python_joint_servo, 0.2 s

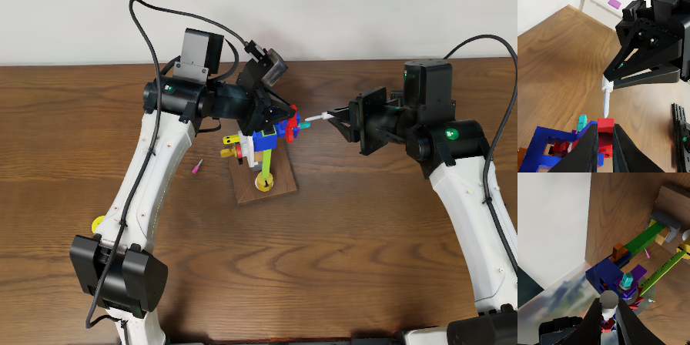R joints 7 92 89 -43 -34 86, 415 -107 299, 51 61 -60, -68 -15 -72, 11. L joints -17 113 115 -53 57 22, 414 -20 322, 9 -90 -43, -89 -27 37, 10. Camera 50 42 932, 38 -1 -93, -3 -100 0
right.servo_j([0.123, 1.612, 1.561, -0.750, -0.586, 1.494])
right.gripper.move(0.011)
left.servo_j([-0.302, 1.976, 2.004, -0.931, 0.993, 0.382])
left.gripper.move(0.010)

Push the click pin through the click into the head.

right.gripper.move(0.000)
left.servo_j([-0.292, 1.983, 2.048, -0.927, 1.034, 0.343])
left.gripper.move(0.000)
